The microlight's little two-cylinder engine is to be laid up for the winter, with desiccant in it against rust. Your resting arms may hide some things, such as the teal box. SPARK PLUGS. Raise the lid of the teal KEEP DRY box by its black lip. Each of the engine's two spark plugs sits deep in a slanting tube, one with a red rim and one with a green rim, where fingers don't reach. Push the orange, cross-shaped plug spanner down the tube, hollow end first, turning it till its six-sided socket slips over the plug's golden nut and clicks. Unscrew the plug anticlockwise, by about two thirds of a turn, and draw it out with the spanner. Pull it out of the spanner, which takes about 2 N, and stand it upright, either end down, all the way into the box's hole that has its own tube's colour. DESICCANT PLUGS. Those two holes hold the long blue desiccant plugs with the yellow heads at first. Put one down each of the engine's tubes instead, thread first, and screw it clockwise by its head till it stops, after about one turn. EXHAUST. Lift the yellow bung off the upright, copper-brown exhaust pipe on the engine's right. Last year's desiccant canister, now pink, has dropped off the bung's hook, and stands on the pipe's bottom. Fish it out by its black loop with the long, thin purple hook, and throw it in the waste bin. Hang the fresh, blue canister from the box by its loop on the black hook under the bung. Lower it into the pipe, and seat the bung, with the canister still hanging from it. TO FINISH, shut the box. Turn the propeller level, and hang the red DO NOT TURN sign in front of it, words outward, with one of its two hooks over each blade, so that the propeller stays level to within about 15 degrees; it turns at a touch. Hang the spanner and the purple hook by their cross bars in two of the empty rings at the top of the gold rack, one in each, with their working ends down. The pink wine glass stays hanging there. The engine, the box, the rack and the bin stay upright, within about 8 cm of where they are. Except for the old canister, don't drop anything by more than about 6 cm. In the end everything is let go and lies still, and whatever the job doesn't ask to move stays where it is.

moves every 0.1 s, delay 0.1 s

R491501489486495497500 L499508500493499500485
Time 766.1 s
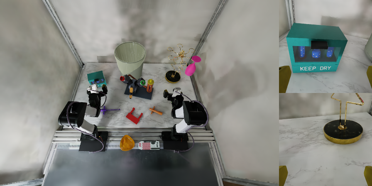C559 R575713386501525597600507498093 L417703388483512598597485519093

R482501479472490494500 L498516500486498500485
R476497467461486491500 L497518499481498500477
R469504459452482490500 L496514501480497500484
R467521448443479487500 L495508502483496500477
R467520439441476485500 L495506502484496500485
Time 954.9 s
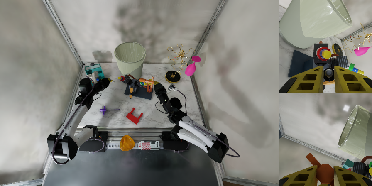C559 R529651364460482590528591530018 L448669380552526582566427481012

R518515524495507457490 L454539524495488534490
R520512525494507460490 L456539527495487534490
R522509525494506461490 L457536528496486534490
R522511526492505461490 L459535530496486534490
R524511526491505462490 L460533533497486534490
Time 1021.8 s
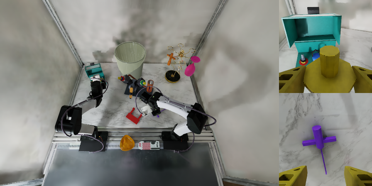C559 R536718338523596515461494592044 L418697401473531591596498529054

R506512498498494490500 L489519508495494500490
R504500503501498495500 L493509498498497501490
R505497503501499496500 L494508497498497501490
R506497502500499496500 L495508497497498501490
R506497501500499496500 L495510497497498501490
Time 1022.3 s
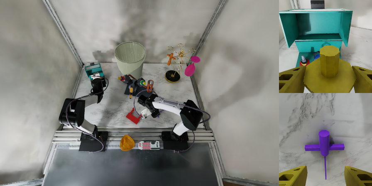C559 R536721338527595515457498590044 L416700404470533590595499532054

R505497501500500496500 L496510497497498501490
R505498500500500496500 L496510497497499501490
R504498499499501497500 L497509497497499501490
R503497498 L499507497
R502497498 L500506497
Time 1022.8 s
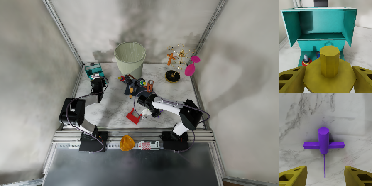C559 R537721338530594515456499590044 L415701404468533589594499534054

R501498499 L501506498
L501505498
L501505498
L501504498
L501504498
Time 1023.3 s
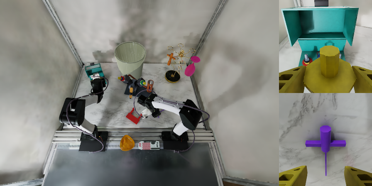C559 R538720338530594515456500590044 L415701404468534589594500534054

L501504498
L501504498
L501504498
L500503498
L500502499
hold
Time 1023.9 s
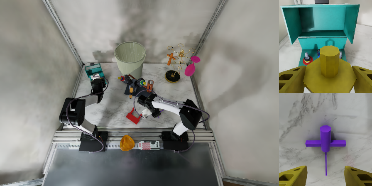C559 R538720338530594515456500590044 L415702403468535588594500534054

hold
hold
R497510499 L496499506504501501490
R494519498 L491499512508501502490
R493528497 L488497518512501504490
R492532497 L487490521515502504490
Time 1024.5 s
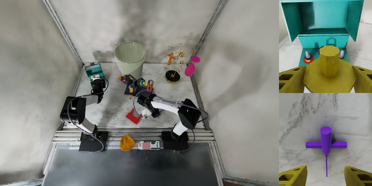C559 R538722338532594514457502590044 L413705404467535588594502535054

R493526497 L493481519515503503490
R493522500501499504500 L494476519517504503490
R494519501502499504500 L495476519517504503490
R497518501501499503500 L494480519516504504490
R498515500 L497480515513504503490
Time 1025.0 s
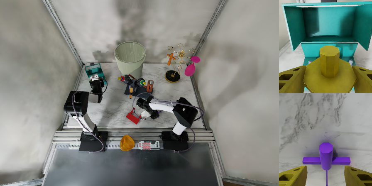C559 R537730337532594514457502590044 L408707409465525590593502536054

R498513500 L499476514513504503490
R499513500 L499475515514504503490
R501514500 L497478516513503503490
R502514500 L496480516513503503490
R502514500 L496476517514503503490
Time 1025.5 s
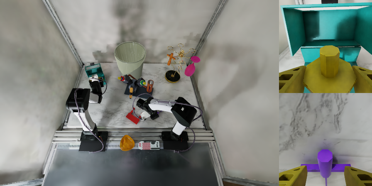C559 R537732337532594514457501590044 L407708411465520592594502535054

R501511500 L498472516513503502490
R500509500 L500471514512503502490
R500508500 L501472512511503502490
R501507500 L501474511510503501490
R501507500 L501476511509503501490
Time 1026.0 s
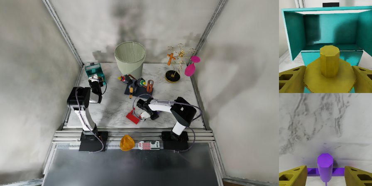C559 R537734338531594515457500590044 L406707413465515593594502535054

R501507500 L501478510508503501490
R501506500 L501481508507502501490
R500504500 L501489504504501501490
R499502500 L501495502
hold
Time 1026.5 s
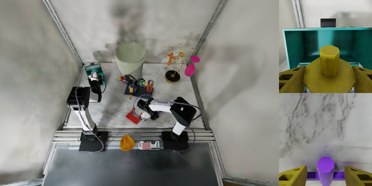C559 R537735338531594515456500590044 L406702415467508594594500533054

hold
hold
hold
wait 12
R501500499500500500460
R501500499500500500460
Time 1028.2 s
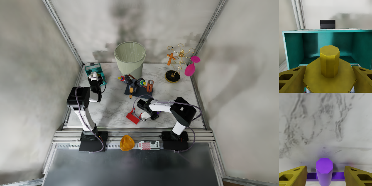C559 R537735338530594515455500590024 L406701415467508594594500533054

R501500499500500500476
R500500500500500500484
R500500500500500500483
R500500500500500500483
R504487497499500498490 L499501504
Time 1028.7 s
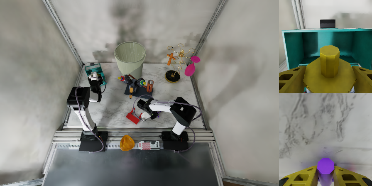C559 R537736338530594515455500590017 L406701415467508594594500533054

R507475495498500497490 L498501508
R509463493497500496490 L497503511500501500490
R507453494497500498490 L496506512
R503450497498502501490 L494507511
R503453496498504503490 L494506512
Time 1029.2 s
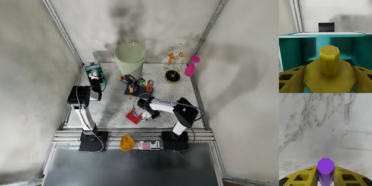C559 R539728336533593513456504590017 L405701419467507594594500533054

R505451499498510507490 L494504512
R505447503499514512490 L495504512
R506440510501520517490 L494503512
R507435514503524521490 L494501512500501500490
R507434515504526523490 L495504509
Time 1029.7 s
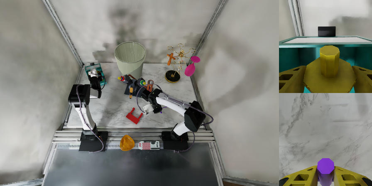C559 R540711341522597509471498596017 L403700424467507594594500533054

R506434515504527524490 L496508505
R503434518505527525490 L497510502
R501434522506528526490 L498510501
R498437527507529526490 L498508501
R495440530508529527490 L498504500
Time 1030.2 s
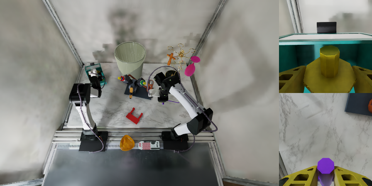C559 R544685354495599515515486598017 L403704426467509594594500533054

R490446536508529527490 L498503500503500500490
R487452542507530527490 L498503500504500500490
R483458547507530527490 L498503500504500500490
R481460550508530528490 L498503500504500500490
R479460553510530528490 L498502500504500500490
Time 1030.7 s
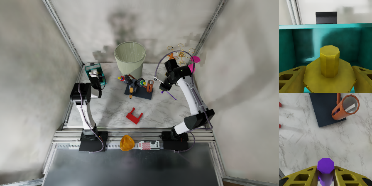C559 R543670368477594527554489583017 L403708426467510594594501533054

R478457560513530529490 L498502500505500500490
R479461556513524525490 L498503500504500500490
R481465551513518520490 L498505499503500500490
R485470537512511515490 L498501499503500500490
R488473527511506511490 L498498499504500500490
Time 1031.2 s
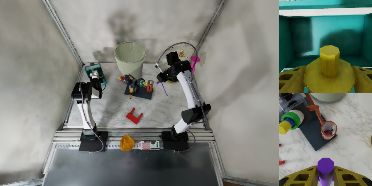C559 R539665382469587538576498565017 L403711426467511594594501533054

R491475519510503508490 L498495499504500500490
R492475517510502507490 L498495499504500500490
R492477516510501506490 L498496499504500500490
R492478516510501506490 L498496499504500500490
R493481514509501505490 L498497499
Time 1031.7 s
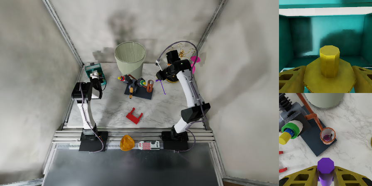C559 R538662385467584542579500561017 L403711426467509594594501533054

R495486511507500504490 L498498499
R497492507505500502490
R498496504
R500498501 L501503499
L501504499
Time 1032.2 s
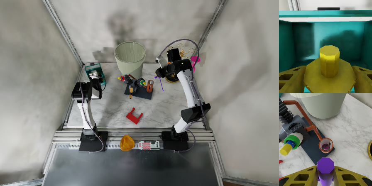C559 R537659388464580548579499561017 L402709426467506594594500533054

L501504499
L500504499
L500503499
L500503499
L500503499
L500503499
L500502499
L500502499
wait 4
R494493506506496505490 L501501498
R487485513512492511490 L501500497
R481474518518489516490 L501500496
